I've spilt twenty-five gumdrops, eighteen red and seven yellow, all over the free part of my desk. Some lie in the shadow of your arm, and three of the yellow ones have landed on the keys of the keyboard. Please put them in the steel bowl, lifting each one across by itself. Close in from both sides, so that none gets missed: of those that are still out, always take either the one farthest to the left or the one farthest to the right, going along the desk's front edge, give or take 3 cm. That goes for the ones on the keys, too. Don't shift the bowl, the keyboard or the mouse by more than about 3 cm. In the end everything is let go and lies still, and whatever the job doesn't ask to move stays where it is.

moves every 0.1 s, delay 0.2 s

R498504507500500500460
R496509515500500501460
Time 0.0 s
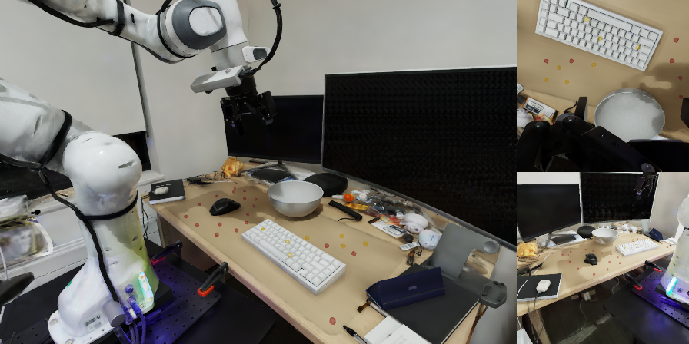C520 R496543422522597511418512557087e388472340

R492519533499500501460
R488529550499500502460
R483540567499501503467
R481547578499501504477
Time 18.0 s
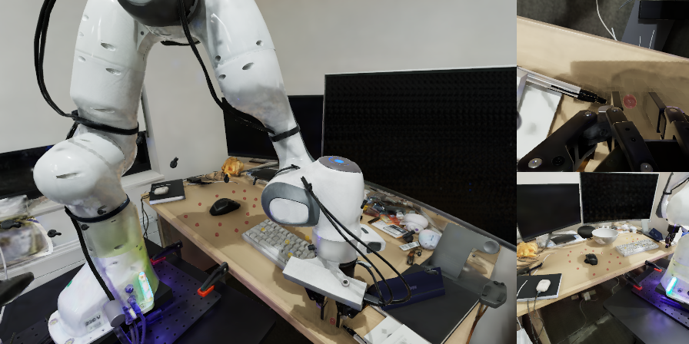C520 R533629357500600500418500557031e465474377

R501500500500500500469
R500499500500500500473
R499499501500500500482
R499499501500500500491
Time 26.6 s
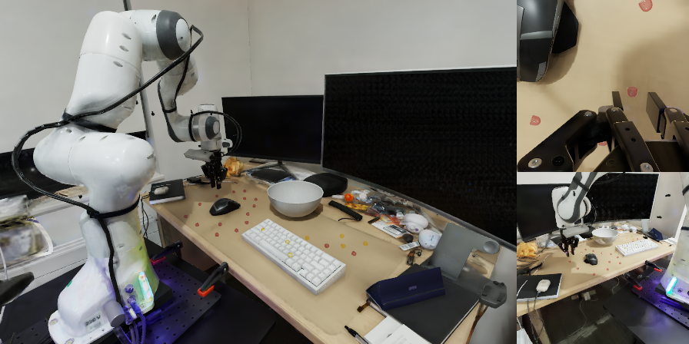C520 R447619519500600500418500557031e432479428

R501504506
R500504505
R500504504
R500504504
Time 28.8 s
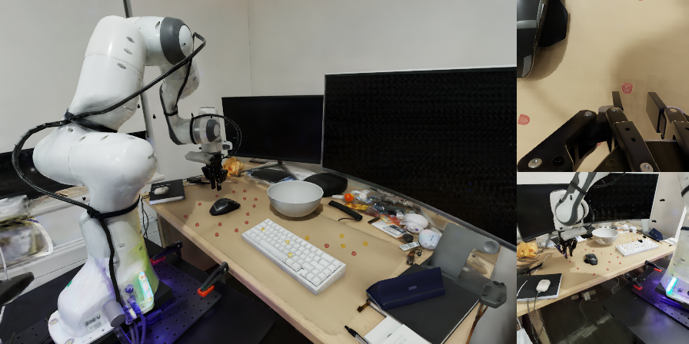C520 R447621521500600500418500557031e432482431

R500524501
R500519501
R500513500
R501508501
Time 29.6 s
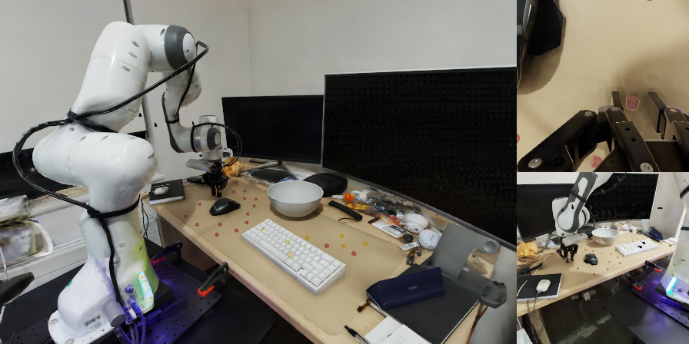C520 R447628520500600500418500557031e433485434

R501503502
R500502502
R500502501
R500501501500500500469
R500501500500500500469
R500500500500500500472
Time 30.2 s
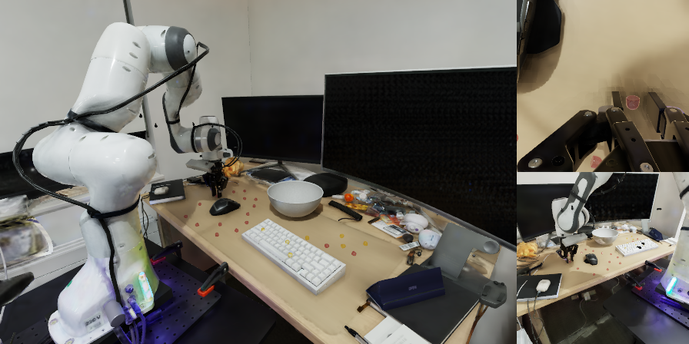C520 R447629521500600500418500557022e433486435

R500499500500500500483
R500499500500500500491
R500499499500500500493
R500500499500500500493
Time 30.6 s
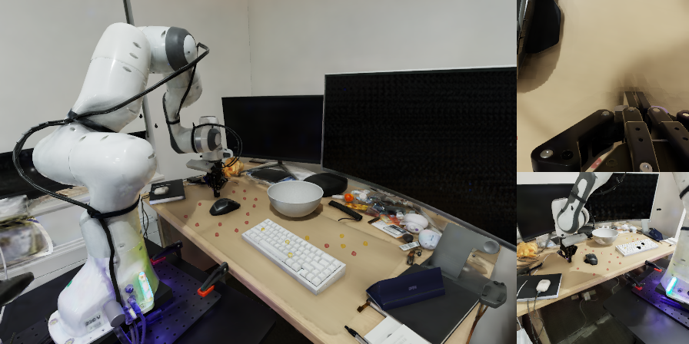C520 R447629521500600500418500557007e433486435

R500500499500500500493
R501491498
R503482497
R514464491
R525448484
R543435471
R556429459
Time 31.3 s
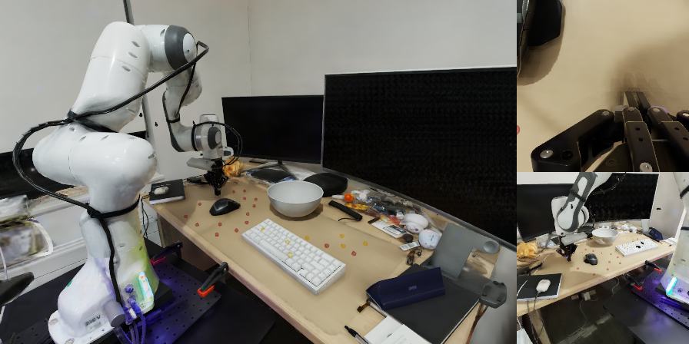C520 R449624522501600502418500558007e434483432

R566432449498499502493
R568439444498499503493
R569450441498498503493
R568460442498498504493
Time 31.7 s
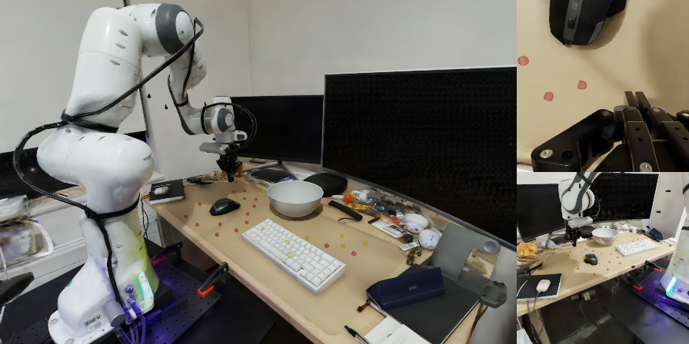C520 R474604513503600501419502559007e437474420

R569473443499497504493
R570484445499497504493
R569503448499497504493
R567519451499498505493
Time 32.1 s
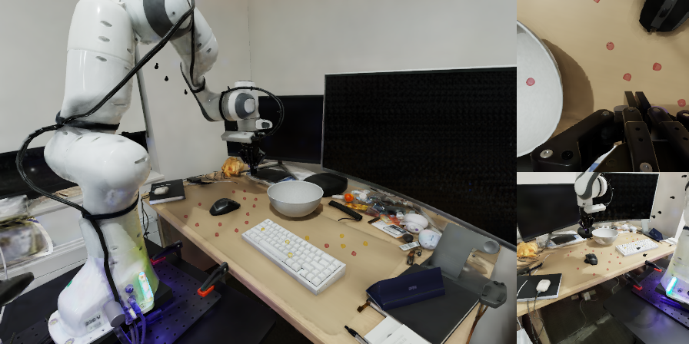C520 R496596500504600501419503559007e441471413

R556540462500498505493
R547556473501498504493
R533563487501497503493
R522563496502497503493
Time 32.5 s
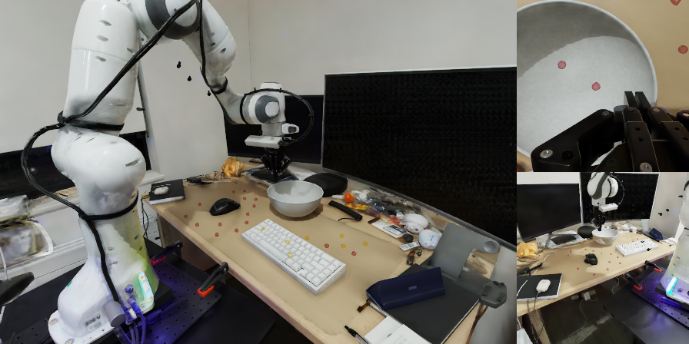C520 R516603484502600499419503559007e448474412

R512550502502497503493
R508537505502498502493
R505519505502498502493
R504507505502498502493
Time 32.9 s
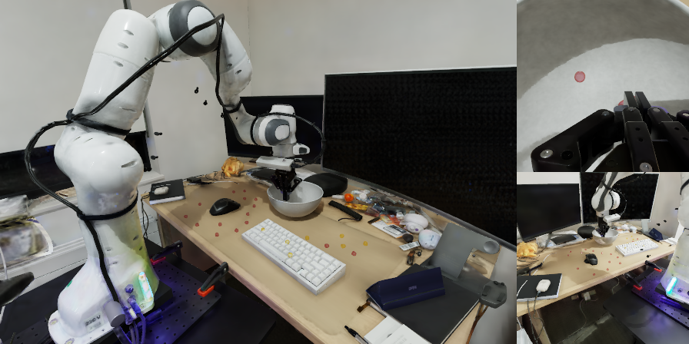C520 R521620482502600498419502558007e455481417

R503500504503499502493
R502498503503499502493
R500499502502499502493
R500499501502498502493
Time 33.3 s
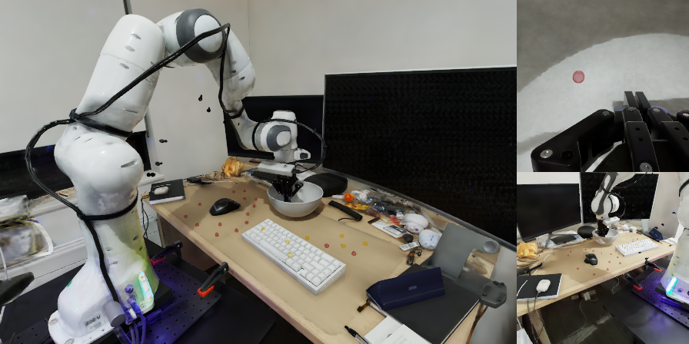C520 R522622483502600498419502558007e457483419

R500500501502498502493
R499500500
hold
R498500501
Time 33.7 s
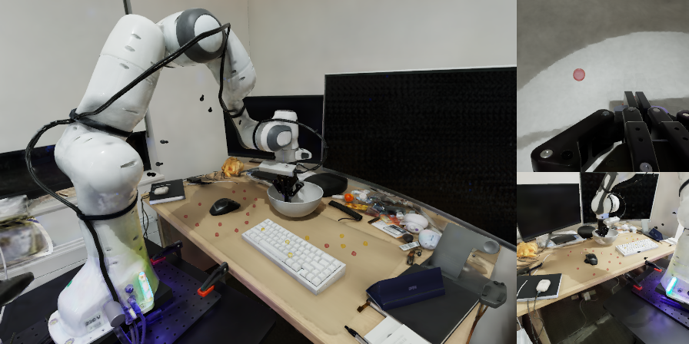C520 R523622483500600500418501557007e457483419

R497500502
R498500501
hold
hold
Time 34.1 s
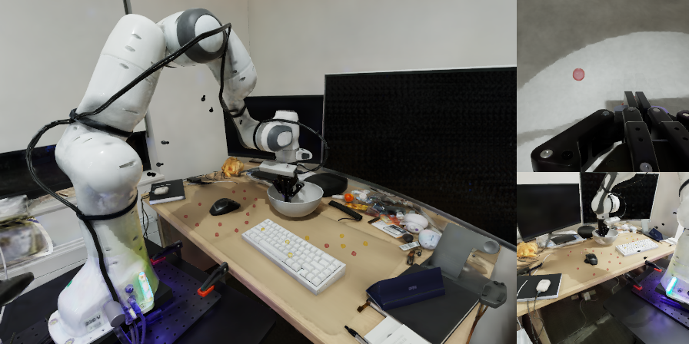C520 R522622483500600500418500557007e457483418

hold
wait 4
R499500500500501500524
R499499500500501500524
R501492497500500500522
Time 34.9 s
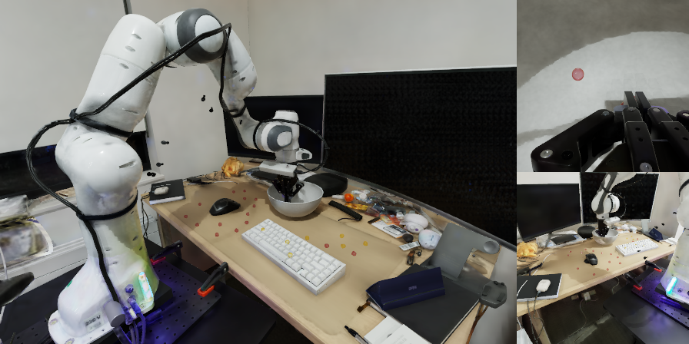C520 R522622483500600500418500557008e457483418

R503484493500499500513
R509465482500498500500
R514448472500496500500
R521436453499494501500
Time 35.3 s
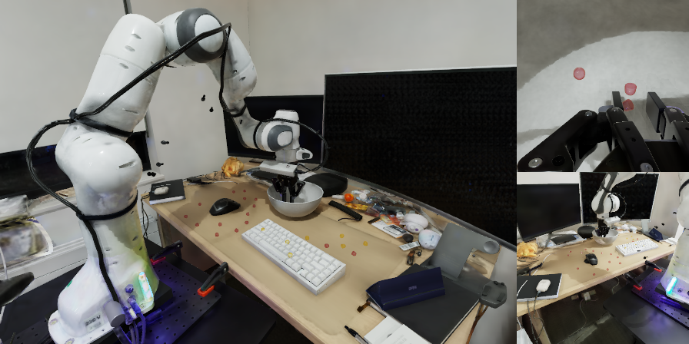C520 R524620483500600501418500557031e457481416

R525431437499493501500
R530444421498493501500
R533459412498492502500
R534484409498492502500
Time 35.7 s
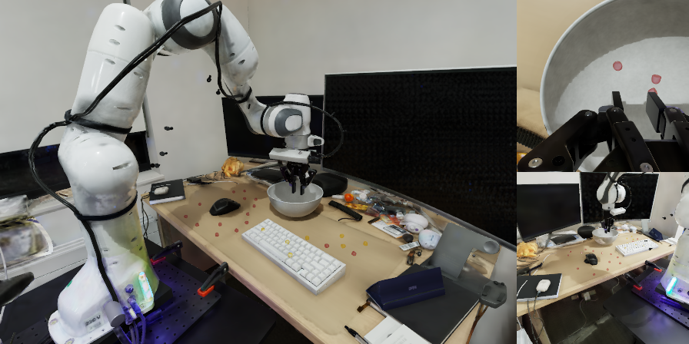C520 R536601466501600502414500551031e455475406

R535503411499491502500
R534522415499491502500
R535533420500491502500
R536542429500492500500
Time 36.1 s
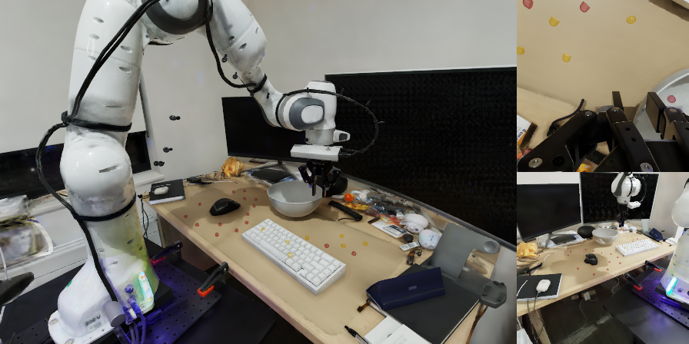C520 R549601439499600501410499544031e458473398

R537548436500492500500
R533547449500493500500
R531542459500493500500
R527532473500495499500
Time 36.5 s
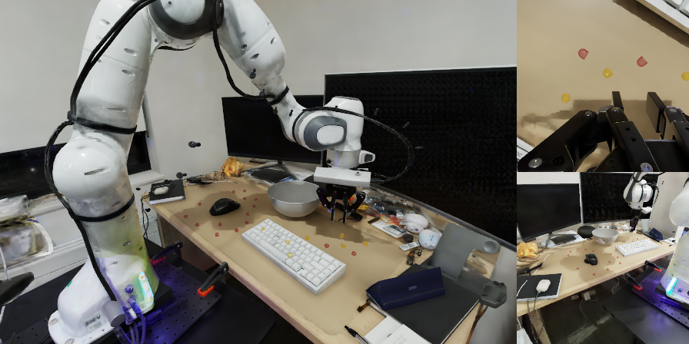C520 R556612420498600501408498539031e465477394

R523524482500496499500
R516514493
R512506499
R509502502
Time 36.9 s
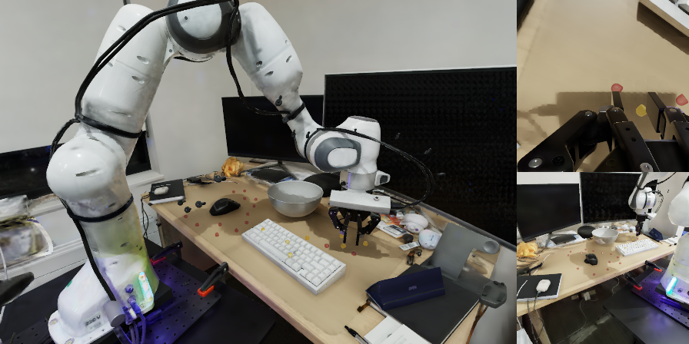C520 R562621412498600501407498536031e471482393

R507500502
R506500502
R505501502
R504501501
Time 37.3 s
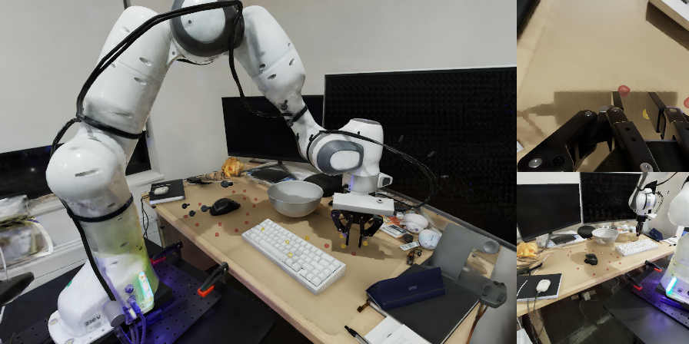C520 R563621412499600501406498535031e472483393

R503502501
R502502500
hold
hold
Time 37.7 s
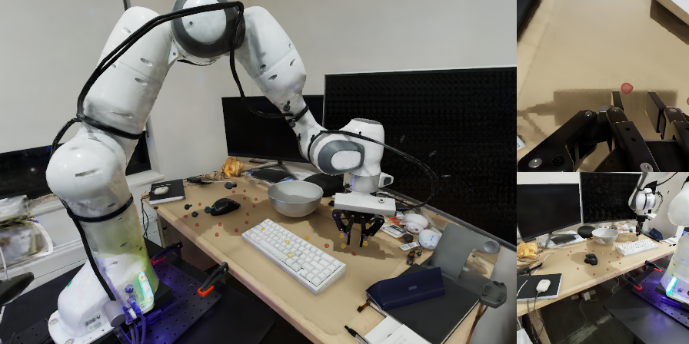C520 R564621412499600501406498534031e473483393

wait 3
R500503500
R501507500
R502514500
R502520500499500499500
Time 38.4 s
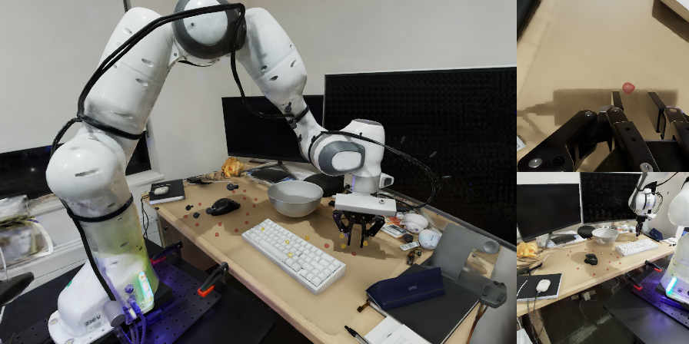C520 R564622412499600501406499534031e474484393

R502522500
R501521500
R499515500
R498509500
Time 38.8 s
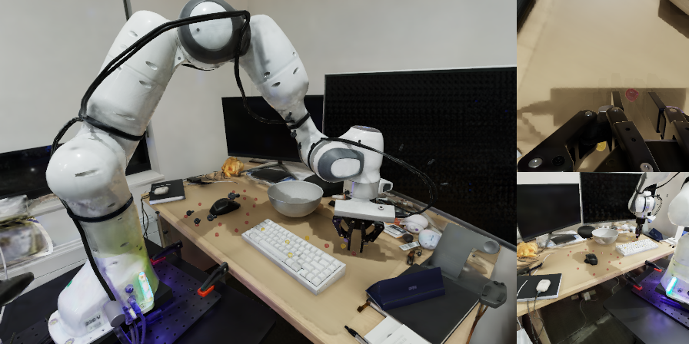C520 R564627412499600501406499534031e475486394

R499504501
hold
hold
hold
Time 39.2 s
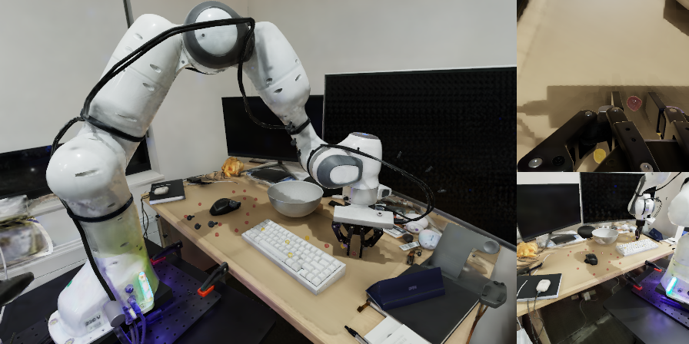C520 R564630412500600500406499534031e477488395

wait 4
R499500499500501500469
R499500499500501500469
R499500499500501500473
R499500499500501500483
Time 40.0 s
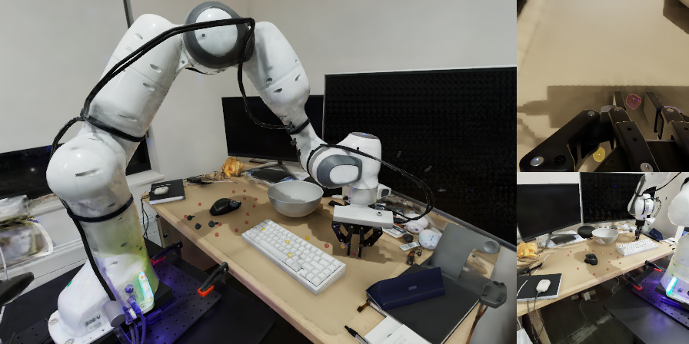C520 R564630412500600501406500534017e477488395

R499500499500500500491
R499500499500500500491
R499500499500500500491
hold
R499493500
R498485501
R495468507
R492452514
R481438529
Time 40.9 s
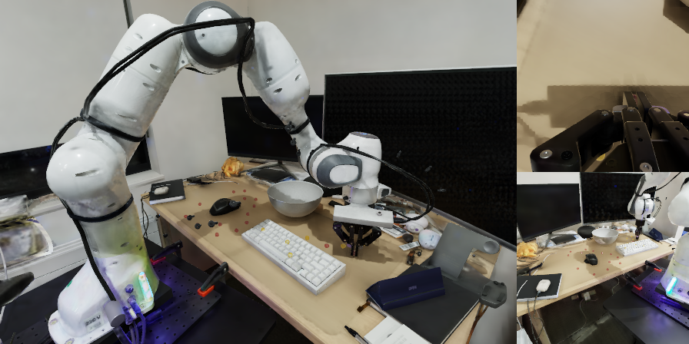C520 R565628413501600501406500534008e475486395

R471429541
R461431553498500503491
R456437558497500503491
R453449562497500502491
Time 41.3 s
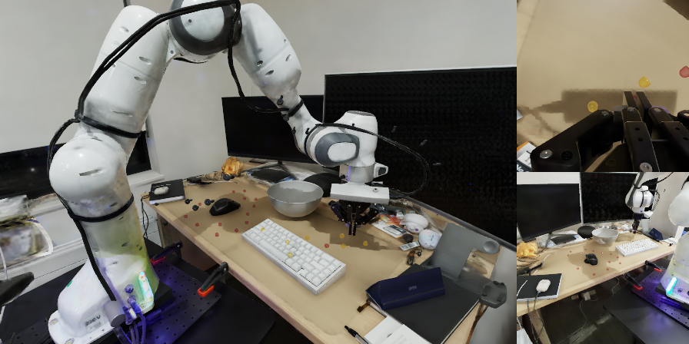C520 R561609428501600503406500535008e466479396

R452460563497500502491
R452475565497500502491
R453486566497500502491
R457506564497500501491
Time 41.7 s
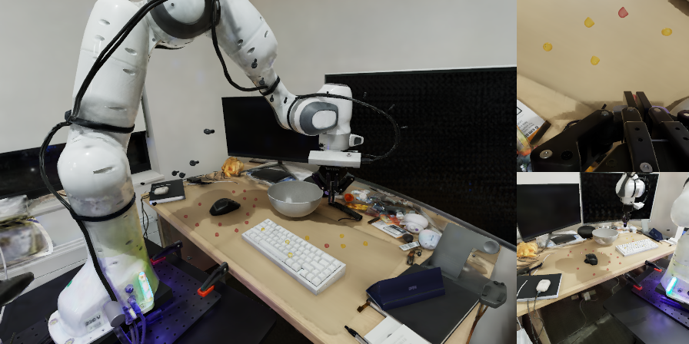C520 R548598450500600503406499535008e458474400

R460521561496500501491
R470540547496500501491
R481554536497500500491
R494557522
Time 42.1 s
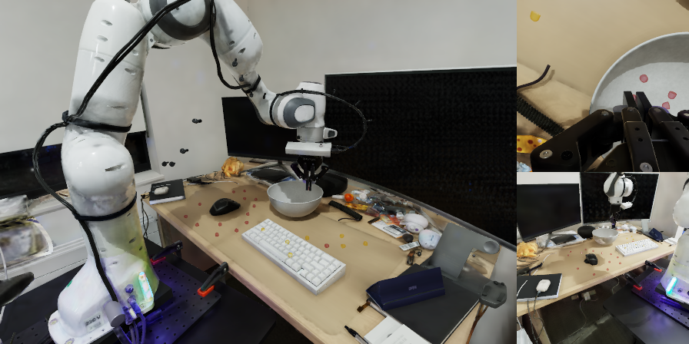C520 R536602468499600502406498535008e456475406

R502555513
R507542507
R508530505
R508515505
